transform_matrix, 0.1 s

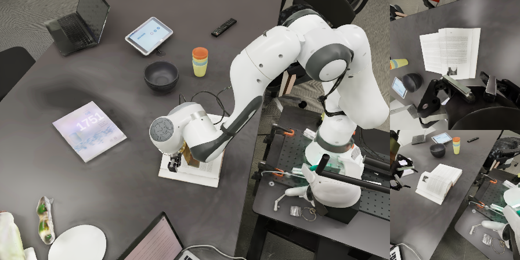R 498 291 151, 8 -41 -91, -17 89 -42, 88. Camera 152 926 1166, 26 -58 -77, -91 -41 0
matrix: -0.982 -0.174 0.075 0.498 -0.189 0.891 -0.413 0.291 0.005 -0.420 -0.908 0.151; gripper: 0.088

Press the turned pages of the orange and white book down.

done
